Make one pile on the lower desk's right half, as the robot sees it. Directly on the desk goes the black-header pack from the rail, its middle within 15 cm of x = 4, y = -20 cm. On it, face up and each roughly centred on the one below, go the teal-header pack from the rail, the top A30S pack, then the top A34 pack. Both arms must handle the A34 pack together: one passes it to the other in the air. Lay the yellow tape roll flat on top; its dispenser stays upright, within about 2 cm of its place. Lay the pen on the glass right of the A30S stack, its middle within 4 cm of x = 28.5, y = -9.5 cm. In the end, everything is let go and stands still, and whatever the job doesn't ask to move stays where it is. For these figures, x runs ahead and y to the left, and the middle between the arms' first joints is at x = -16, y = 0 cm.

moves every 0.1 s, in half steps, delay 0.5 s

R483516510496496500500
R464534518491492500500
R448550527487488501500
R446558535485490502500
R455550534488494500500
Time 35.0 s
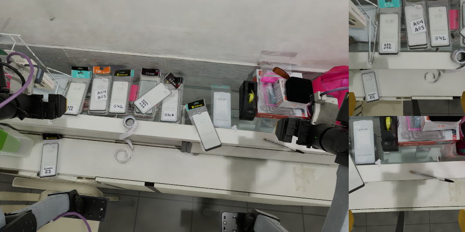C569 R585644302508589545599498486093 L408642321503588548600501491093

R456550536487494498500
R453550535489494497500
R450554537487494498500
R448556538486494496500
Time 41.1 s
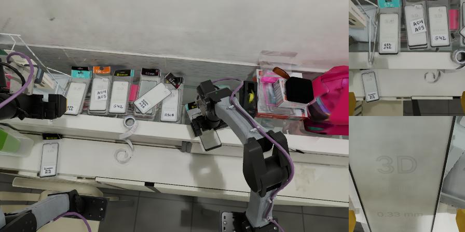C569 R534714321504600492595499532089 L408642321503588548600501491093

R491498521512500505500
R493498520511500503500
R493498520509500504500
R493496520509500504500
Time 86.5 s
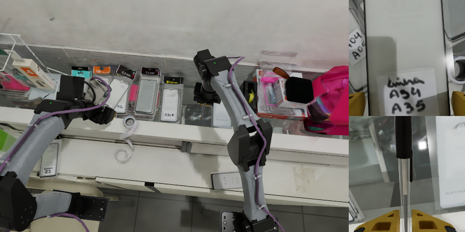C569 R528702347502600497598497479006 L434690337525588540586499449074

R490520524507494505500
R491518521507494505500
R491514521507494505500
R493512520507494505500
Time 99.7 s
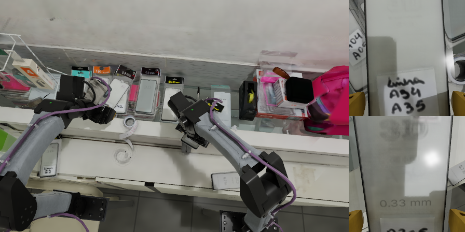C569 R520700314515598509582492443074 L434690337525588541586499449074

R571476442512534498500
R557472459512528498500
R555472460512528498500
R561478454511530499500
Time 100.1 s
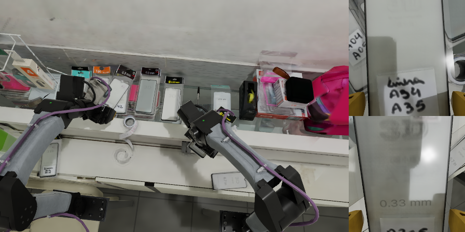C569 R528699306515598508574494433074 L434690337525588541586499449074

R574482436508534498500
R559478453510526497500
R556486453509530495500
R562496443506534494500
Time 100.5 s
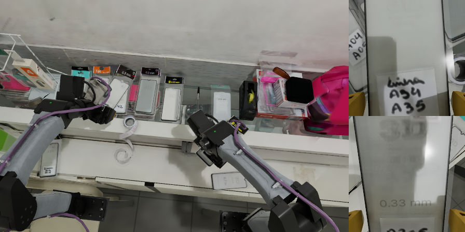C569 R535699298517598507566495425074 L434690337525588541586499449074

R571502435503538494500
R567514440504540495500
R563530444504540495500
R556540448503538494500
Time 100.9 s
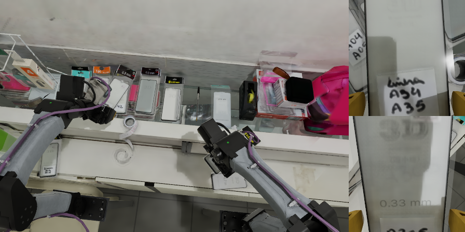C569 R542699291516598507556497417074 L434690337525588541586499449074

R537550472507538496500
R520560495512536498500
R514572504513536499500
R511552508511528499500
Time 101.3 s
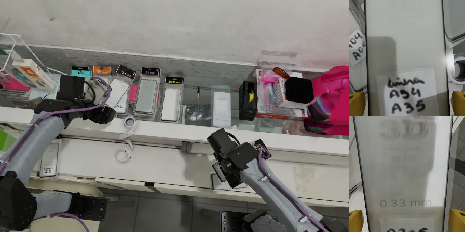C569 R552703280519598502539494408074 L434690337525588541586499449074

R507554512512526498500
R503560517513526499500
R506580510508528498500
R506556510508522498500
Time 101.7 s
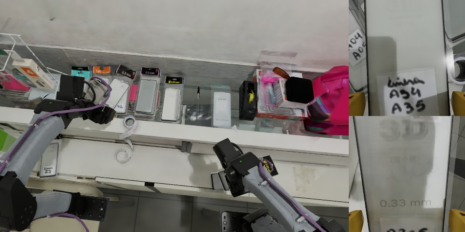C569 R557714275521598497524492403074 L434690337525588541586499449074

R501554518512516500500
R499560519514510501500
R503578510509508500500
R505558509509506500500
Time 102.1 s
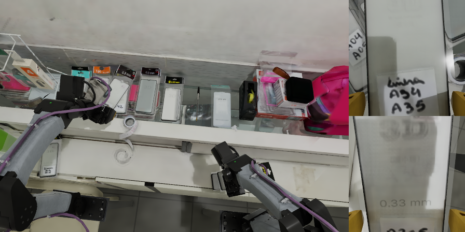C569 R557726274522597495513492401074 L434690337525588541586499449074

R499556519513504502500
R498562524514504501500
R502576515509504500500
R502554512509504500500
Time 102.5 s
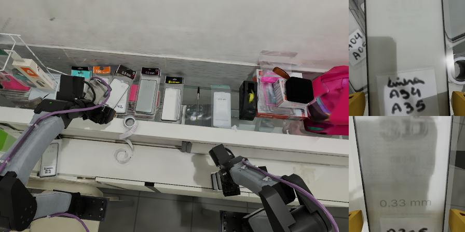C569 R558737274522597494509492401074 L434690337525588541586499449074

R500546521512504500500
R498540522513504502500
R503544514509504500500
R503536514509504500500
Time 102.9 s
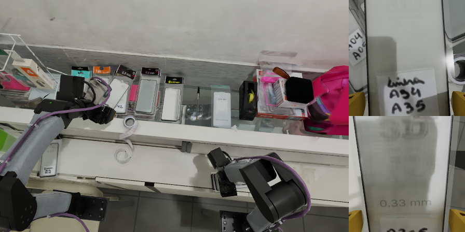C569 R558749274522597494508492401074 L434690337525588541586499449074

R501526518509504500500
R501520518509504500500
R501516518506504499500
R501514518506504499500
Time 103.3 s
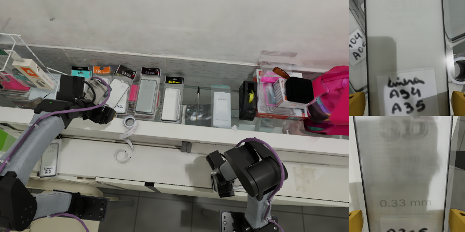C569 R558757274522598495508493401074 L434690337525588541586499449074

R503512517505504497500
R502512512503504498500
R504512511
R505508509
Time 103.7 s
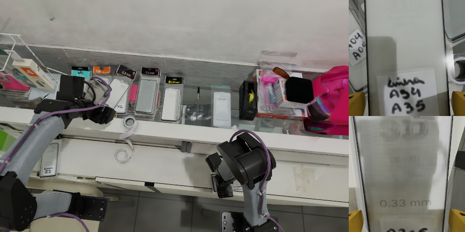C569 R558762274521598497508495400074 L434690337525588541586499449074

R505502509
R504498507
R504496507
R506496506
